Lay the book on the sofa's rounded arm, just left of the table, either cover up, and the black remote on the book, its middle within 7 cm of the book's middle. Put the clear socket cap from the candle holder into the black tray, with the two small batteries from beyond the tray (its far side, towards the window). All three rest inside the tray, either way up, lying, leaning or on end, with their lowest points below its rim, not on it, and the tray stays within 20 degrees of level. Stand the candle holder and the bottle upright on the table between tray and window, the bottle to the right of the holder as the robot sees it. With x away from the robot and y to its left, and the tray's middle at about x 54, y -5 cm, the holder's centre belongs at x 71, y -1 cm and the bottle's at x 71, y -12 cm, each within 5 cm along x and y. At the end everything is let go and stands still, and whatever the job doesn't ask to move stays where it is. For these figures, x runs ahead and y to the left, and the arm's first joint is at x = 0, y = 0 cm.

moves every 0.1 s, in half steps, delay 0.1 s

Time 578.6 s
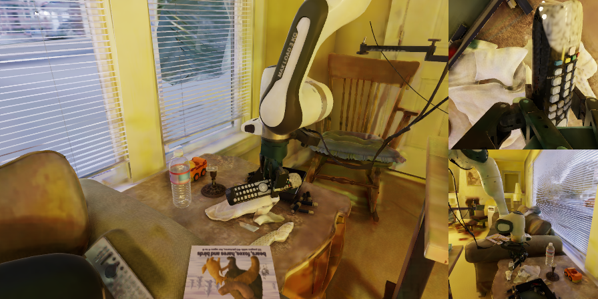C524 R532615426499600499526499404043e581454391

R511488496
R507488498
R503492500
R501496501
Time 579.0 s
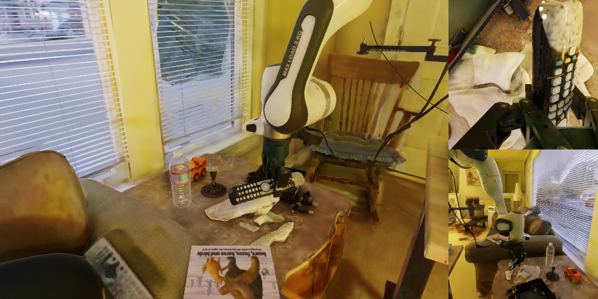C524 R534613425500600499525499403043e582453391

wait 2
R499504501
R499504501
R499504501
R499504501
R499504501
R499504501
R499504501
R493482486
R490462469
R481426443
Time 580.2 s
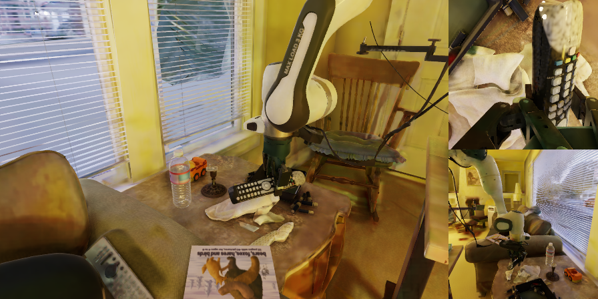C524 R533613425500600500525500403043e583451389

R479396418
R479374396
R483366386
R489386392497500500490
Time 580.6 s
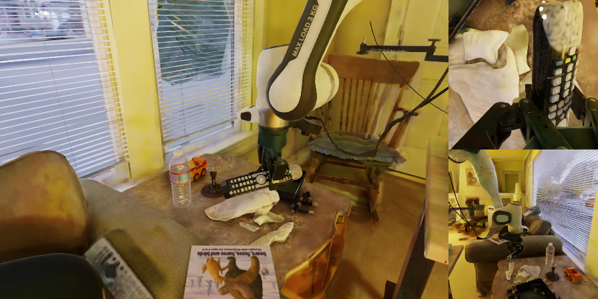C524 R528599413500600501526501403043e588444381

R494408398499498499490
R497428409
R500454439
R497468436499498499490e527478484
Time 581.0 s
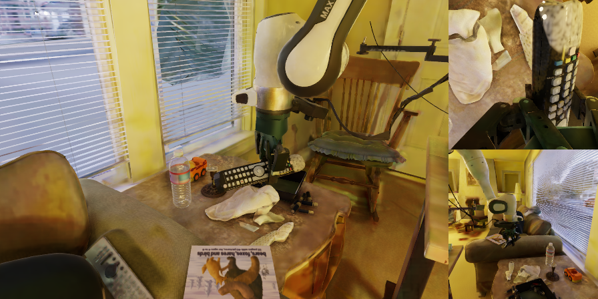C524 R525587399499600501527501404043e596436374

R491476431499496499490e520486486
R486478416499494499490
R487480427
R482484418497494500490
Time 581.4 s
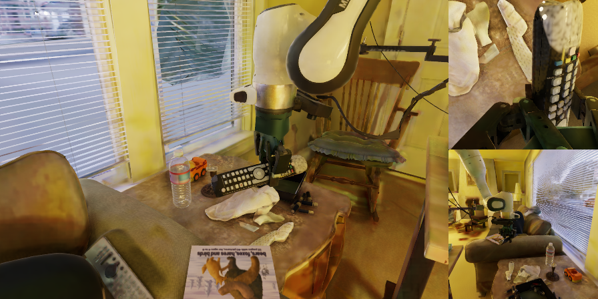C524 R524585389500600501530501404043e599434370

R476488412497494500490
R470492404499492499490
R474494424499494499490
R472498420499494499490
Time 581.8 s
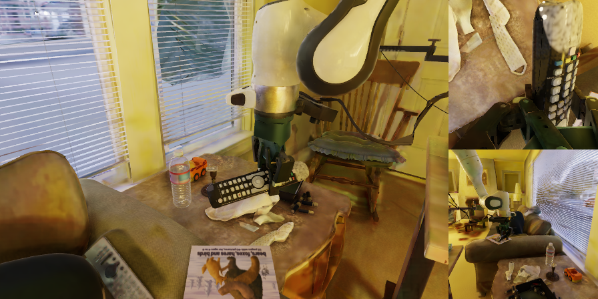C524 R522584379499600501533501405043e600434367

R471504418499494499490
R466506409500492497490
R470508425500494497490
R468510421501494499490
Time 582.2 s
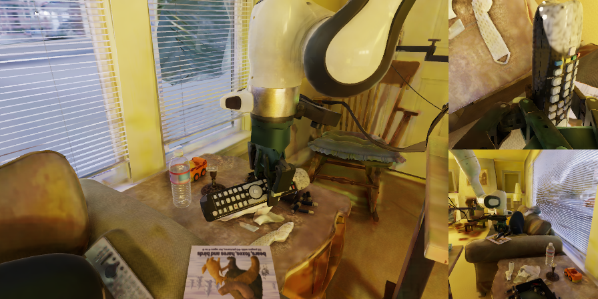C524 R519583366499600500536500407043e600435363

R467512420501494499490
R465512407501492499490e483530471
R470512425501494499490
R468512421500494497490
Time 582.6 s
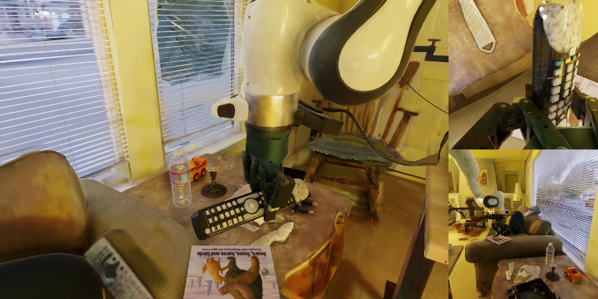C524 R515584355499600500539500408043e600438360

R468512418500494497490
R463512406500492497490
R470512423501494499490
R470524420501494499490
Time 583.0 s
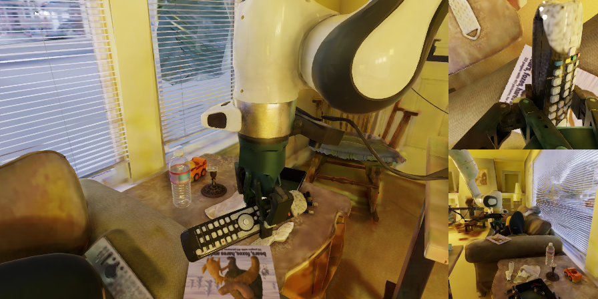C524 R512584346499600499542500409043e599440357

R471534421501494499490
R473536428501494499490
R475548441
R480554456
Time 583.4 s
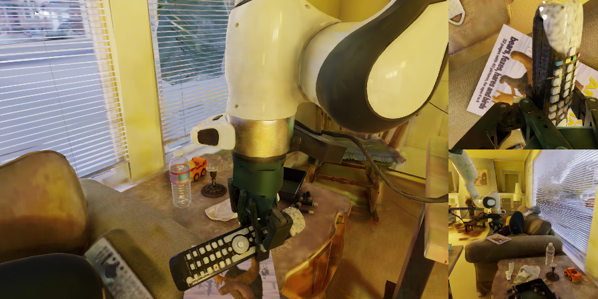C524 R510587337499600500544500410043e597444353

R484552467
R486550474
R486544477
R486538480
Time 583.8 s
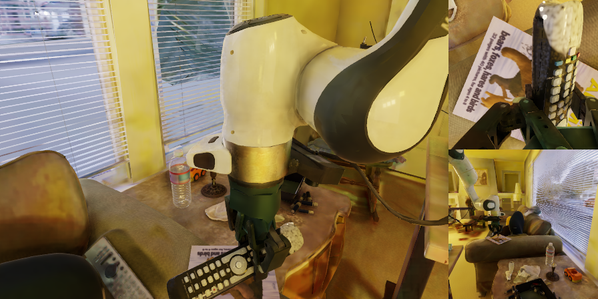C524 R510594335500600501545501411043e595449351

R486528480
R485526481
R486526480
R487526481
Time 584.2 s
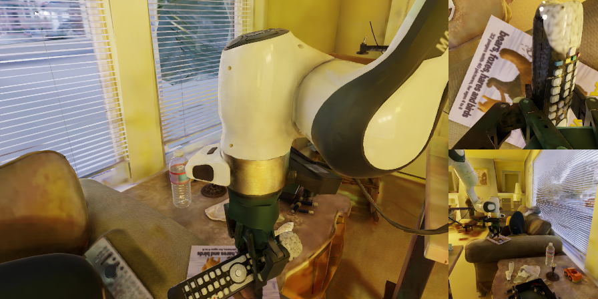C524 R510596335501600502545502411043e594451350

R487526481
R486526482
R485522481
R485518481
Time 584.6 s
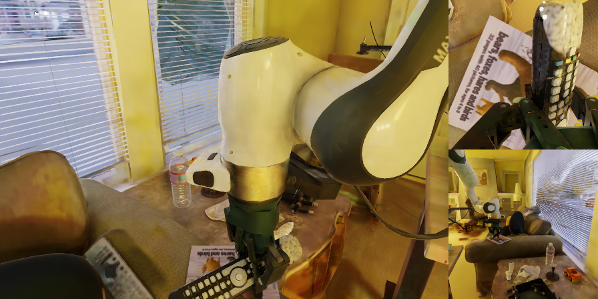C524 R510598335501600502546502411043e593453350

R486516480495500503490
R486514480495500503490
R487512481495500503521
R488512484496500502521
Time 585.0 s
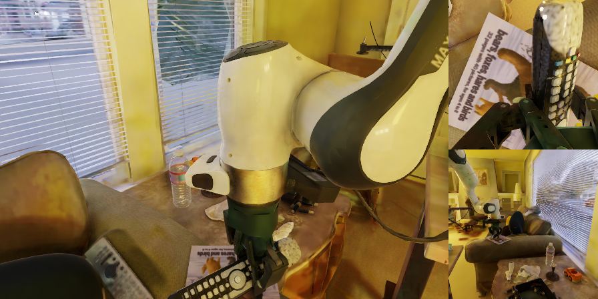C524 R509599334500600502546501411043e592453350

R492508491497500500521
R497506495497500500514
R501504499499500499506
R503504500
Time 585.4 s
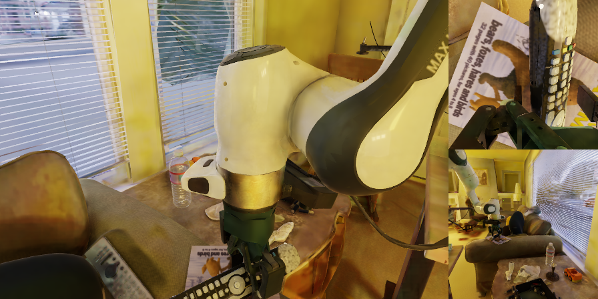C524 R508600333500600500544500410064e591455349

hold
hold
hold
hold
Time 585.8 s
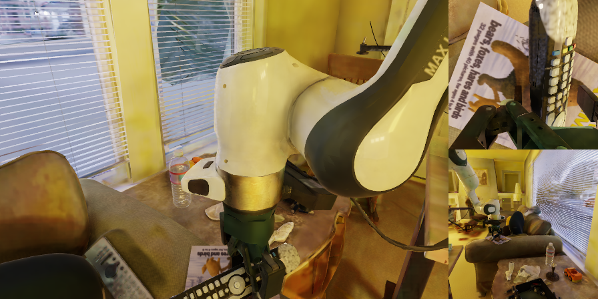C524 R508600333500600500545500411064e591455349

hold
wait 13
R501468501
R501438501
R500392503
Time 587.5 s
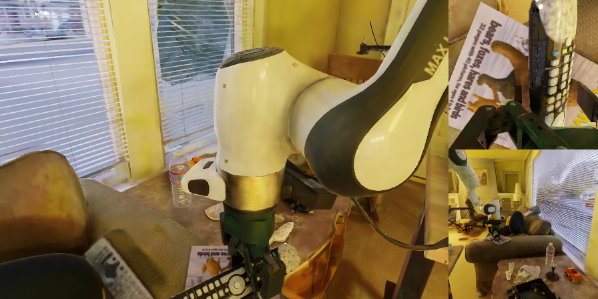C524 R508599332500600500545500411064e592453350

R502354510
R502368540501502501500
R507396570504504501500
R510434594506506500500
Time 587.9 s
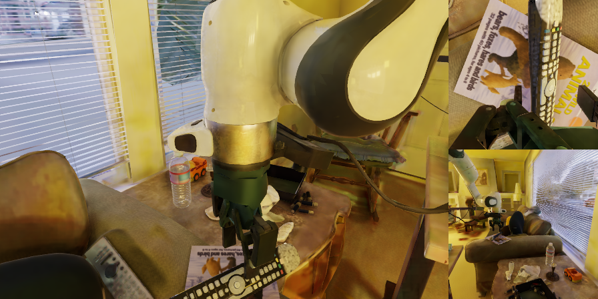C524 R504581334500600497543498410064e596446353

R508470609507506498500
R505490612506506500500
R501500610506508500500
R502500585506506500500
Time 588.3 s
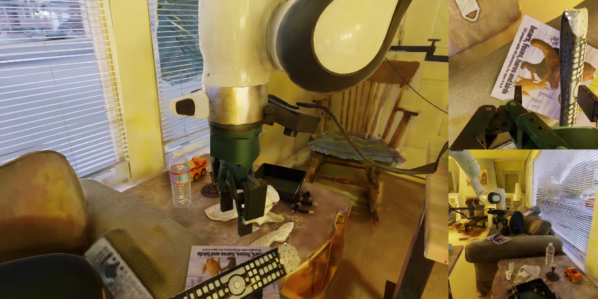C524 R503578349501600498539498408064e597442358

R498498581504506501500e495488536
R495498581503506503500e492490536
R491498591503506503500
R495498575
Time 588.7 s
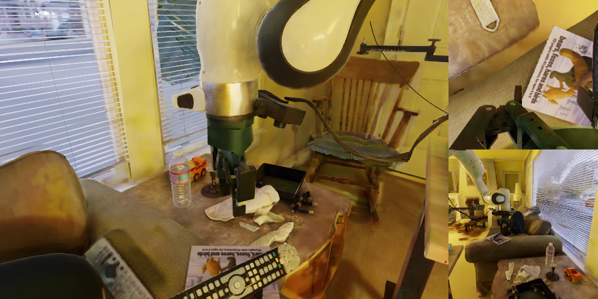C524 R501579364501600499534498406064e594442364

R493500577503504503500
R492502578503504503500
R490504587503506503500
R490504574503504503500
